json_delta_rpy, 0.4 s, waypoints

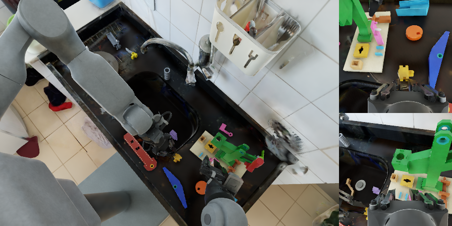R 471 -190 312, 44 36 -82, 40 -90 -18, 33. L 393 -77 217, 15 -51 -85, -98 -16 -8, 19. Camera 293 -157 1080, 23 25 -94, 73 -68 0

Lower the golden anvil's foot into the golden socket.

{"right": {"position": {"x": -23.4, "y": 119.9, "z": 52.8}, "rotation": {"roll": 11.9, "pitch": -2.4, "yaw": 21.4}, "grip": 0.38}, "left": {"position": {"x": 21.3, "y": 18.8, "z": 34.2}, "rotation": {"roll": -0.1, "pitch": -21.7, "yaw": -17.6}, "grip": 0.00}}
